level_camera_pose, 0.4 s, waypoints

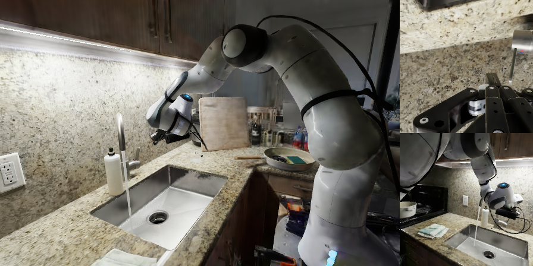R -237 300 982, -52 73 44, -66 -2 -75, 0. Camera 474, 0 25 97, 100 1 0
R441575495448573544434498425000

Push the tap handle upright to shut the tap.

R437576498446571546434500424000
